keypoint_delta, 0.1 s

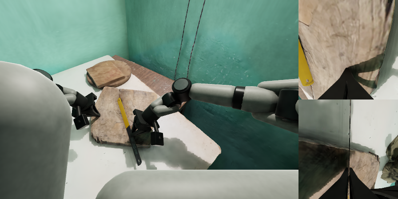R -61 495 297, -64 73 -24, -69 -68 -26, 2. L -219 504 395, 44 89 13, -85 46 -24, 0. Base. Camera 546, 0 72 69, 100 0 0

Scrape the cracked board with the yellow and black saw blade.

R496502508504496485511503485 L501504499498500500498500500 B500500500
